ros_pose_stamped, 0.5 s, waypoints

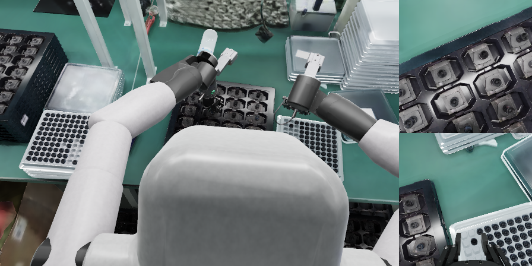R 551 -236 106, 43 -19 -88, -41 -91 0, 31. L 582 35 38, 19 -11 -98, -48 -87 1, 13. Camera -43 39 903, 52 3 -85, 6 -100 0
right_pose: {position: {x: 0.5510, y: -0.2357, z: 0.1065}, orientation: {x: 0.948, y: -0.203, z: 0.239, w: 0.051}}
right_gripper: {position: 0.0309}
left_pose: {position: {x: 0.5824, y: 0.0347, z: 0.0376}, orientation: {x: 0.962, y: -0.248, z: 0.105, w: 0.032}}
left_gripper: {position: 0.0133}

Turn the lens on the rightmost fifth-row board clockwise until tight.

right_pose: {position: {x: 0.5510, y: -0.2357, z: 0.1065}, orientation: {x: 0.948, y: -0.203, z: 0.239, w: 0.050}}
right_gripper: {position: 0.0315}
left_pose: {position: {x: 0.5800, y: 0.0395, z: 0.0335}, orientation: {x: 0.830, y: -0.547, z: 0.089, w: 0.057}}
left_gripper: {position: 0.0088}
